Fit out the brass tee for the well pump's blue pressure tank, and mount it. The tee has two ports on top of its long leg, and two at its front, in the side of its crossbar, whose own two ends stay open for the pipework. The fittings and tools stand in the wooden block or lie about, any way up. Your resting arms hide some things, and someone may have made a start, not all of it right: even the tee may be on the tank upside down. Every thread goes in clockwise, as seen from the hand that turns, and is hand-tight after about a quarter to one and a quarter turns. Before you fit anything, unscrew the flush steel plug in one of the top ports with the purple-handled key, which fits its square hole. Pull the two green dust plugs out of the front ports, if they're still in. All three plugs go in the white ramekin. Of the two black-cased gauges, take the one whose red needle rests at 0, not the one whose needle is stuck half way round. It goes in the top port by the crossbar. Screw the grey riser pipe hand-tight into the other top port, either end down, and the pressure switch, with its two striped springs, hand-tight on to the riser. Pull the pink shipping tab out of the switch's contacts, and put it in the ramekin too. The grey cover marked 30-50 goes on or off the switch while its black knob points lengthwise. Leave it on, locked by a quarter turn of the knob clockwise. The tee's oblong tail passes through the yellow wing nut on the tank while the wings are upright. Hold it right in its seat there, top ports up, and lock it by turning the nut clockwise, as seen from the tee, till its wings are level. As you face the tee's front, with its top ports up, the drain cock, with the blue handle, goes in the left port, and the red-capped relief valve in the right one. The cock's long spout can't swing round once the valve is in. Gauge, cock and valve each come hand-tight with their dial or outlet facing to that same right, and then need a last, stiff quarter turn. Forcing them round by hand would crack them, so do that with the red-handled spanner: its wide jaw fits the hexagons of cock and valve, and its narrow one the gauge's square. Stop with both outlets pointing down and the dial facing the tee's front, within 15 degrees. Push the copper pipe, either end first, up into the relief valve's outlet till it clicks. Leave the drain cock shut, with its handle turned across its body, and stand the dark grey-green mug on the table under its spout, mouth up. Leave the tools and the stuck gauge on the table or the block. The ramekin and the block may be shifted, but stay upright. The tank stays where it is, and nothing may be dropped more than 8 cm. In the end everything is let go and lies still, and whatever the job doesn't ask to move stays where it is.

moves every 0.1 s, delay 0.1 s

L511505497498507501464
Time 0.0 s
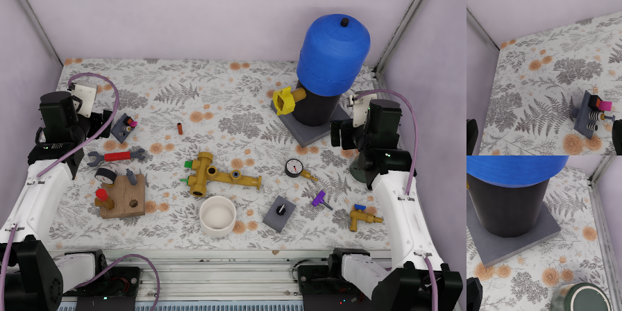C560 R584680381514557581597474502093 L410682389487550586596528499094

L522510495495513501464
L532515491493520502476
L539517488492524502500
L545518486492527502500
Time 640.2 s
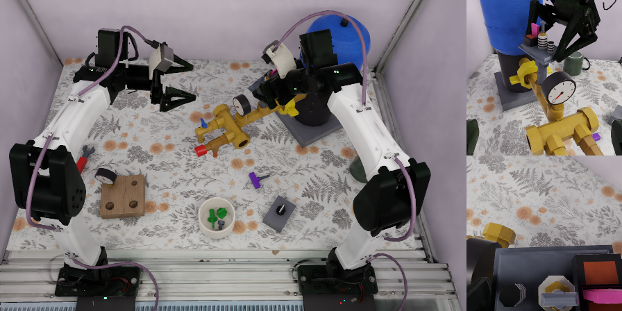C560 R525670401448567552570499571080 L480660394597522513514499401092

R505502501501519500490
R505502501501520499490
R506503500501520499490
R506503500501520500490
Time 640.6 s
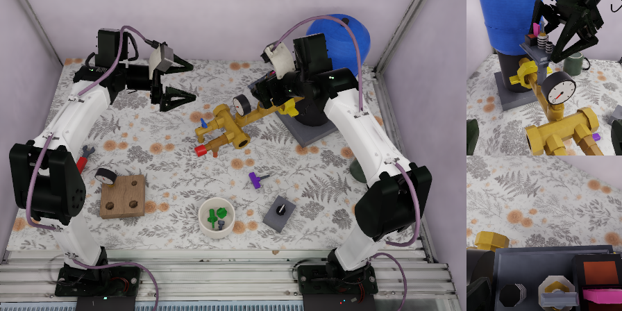C560 R525670401456568559580500561080 L480660394597522513514499401092

R506503500501520500490
R506503499501520500490
R506503499501519500490
R507504499501519500490
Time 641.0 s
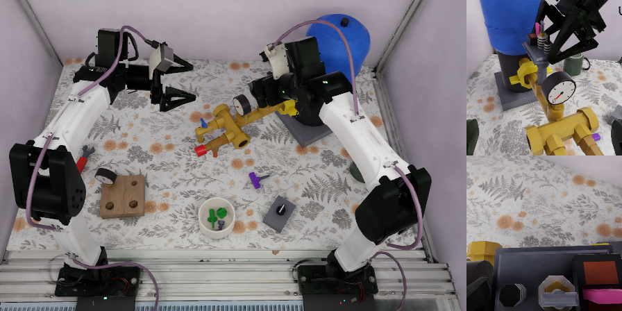C560 R525670401465568565588500548080 L480660394597522513514499401092

R507504498501519500490
R506504498501519500490
R507504497501520500490
R507505497500520500490
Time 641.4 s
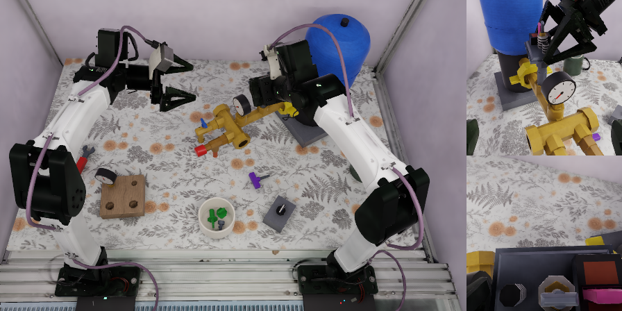C560 R526670401474567569594500535080 L480660394597522513514499401092

R507505497500519499490
R507505496500519499490
R507505496499519499490
R507505496499519499490
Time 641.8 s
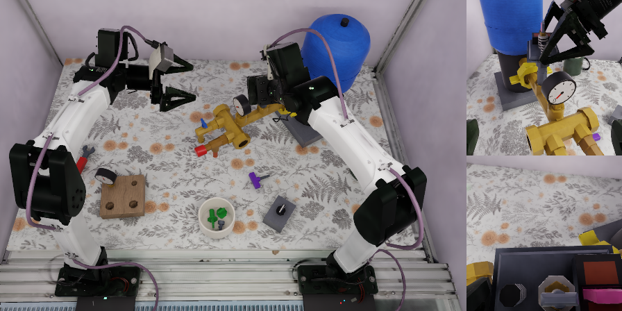C560 R526670401484567573598501520080 L480660394597522513514499401092

R506505496498519499490
R507506495498519498490
R507506495498519498490
R507506494498519498490
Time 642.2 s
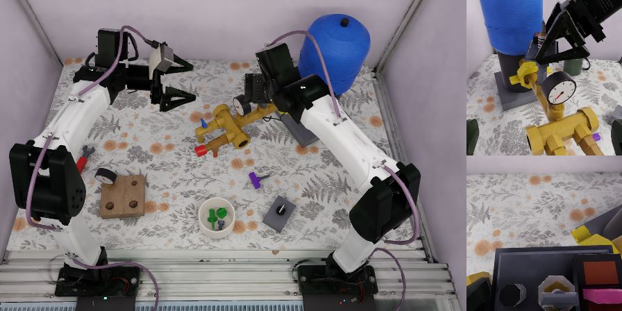C560 R526671401494567574600502506080 L480660394597522513514499401092

R507506494498519498490
R507506493498519498490
R507506493498518499490
R507506493498518499490
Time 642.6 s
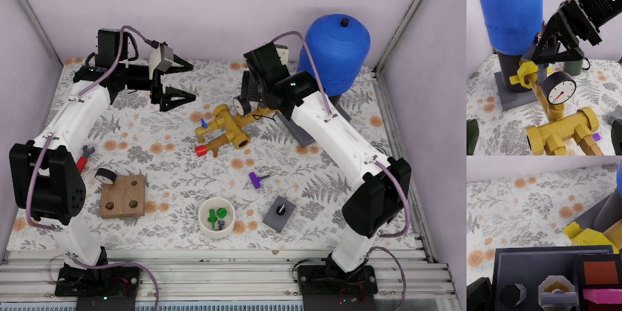C560 R526671401506567574600502491080 L480660394597522513514499401092

R506506492498518499490
R507506492498518498490
R508506491497519498490
R509507489497519497490
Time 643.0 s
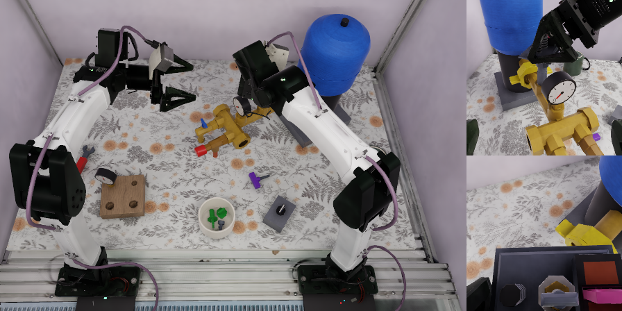C560 R527671401516568572597503476080 L480660394597522513514499401092

R504505493499517499490
R498503497500515500490
R498503497500511500490
R498502497500507499490
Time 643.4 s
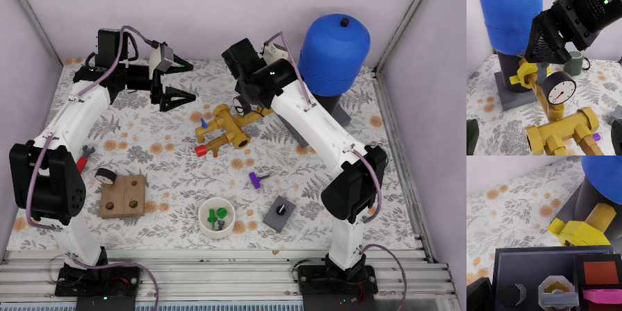C560 R527671401526568568593503462080 L480660394597522513514499401092

R499503496501504500514
R498503497501502500514
R498502498501501499513
R497500500
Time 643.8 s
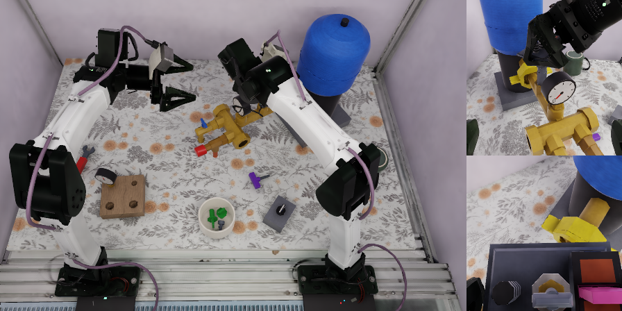C560 R527672400529569566591501459091 L480660394597522513514499401092

R497498501
R499497501503501500500
R501497502503502500500
R503493497502502499500
